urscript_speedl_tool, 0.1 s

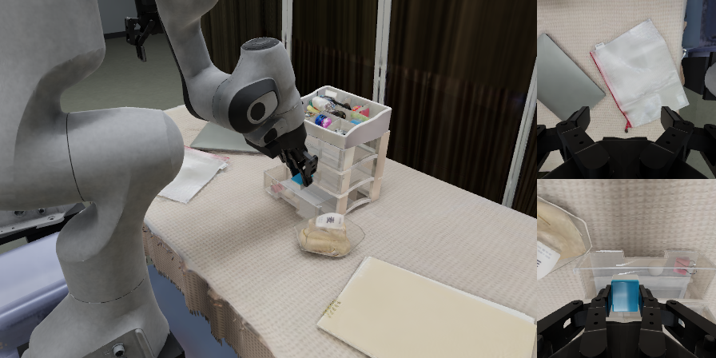R 75 469 827, 27 94 20, -60 0 80, 30. L -273 253 1062, 3 100 2, -79 4 -62, 85. Camera 573, 0 50 87, 100 0 0

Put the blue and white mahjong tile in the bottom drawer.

speedl(in_tool([0.001, 0.008, 0.082, 0.00, 0.00, 0.00]), a=5) # right
rq_move(255) # right
speedl(in_tool([0.000, 0.000, 0.000, 0.00, 0.00, 0.00]), a=5) # left
rq_move(0) # left
